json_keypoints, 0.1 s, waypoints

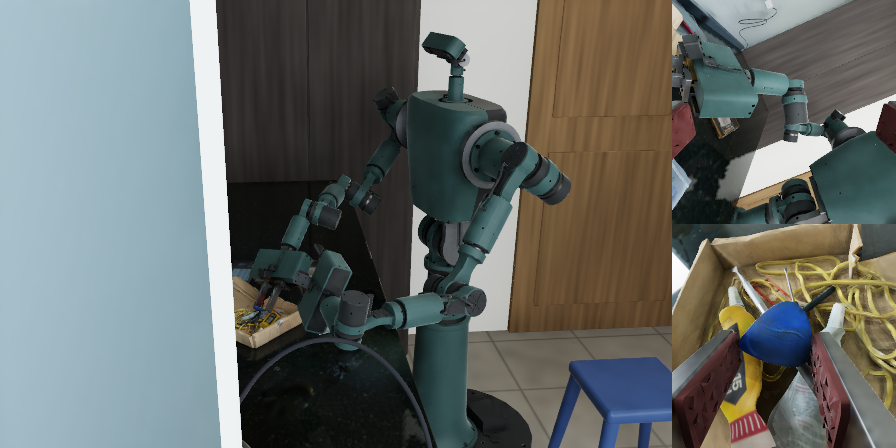R 567 133 44, 56 51 -66, 53 -83 -19, 31. L 498 296 202, -7 -99 10, -37 12 92, 85. Camera 945 1678 831, -32 -88 -34, -94 34 0
{"right": {"points": [499.8, 72.0, 123.5, 553.2, 153.9, 49.4, 580.0, 111.7, 39.6]}, "left": {"points": [507.1, 415.4, 190.1, 478.9, 302.8, 250.8, 517.8, 289.9, 153.8]}}

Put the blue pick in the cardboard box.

{"right": {"points": [499.8, 72.3, 123.5, 551.4, 156.6, 49.6, 581.5, 108.9, 38.5]}, "left": {"points": [507.2, 415.9, 189.3, 479.4, 303.3, 250.6, 518.0, 290.4, 152.7]}}
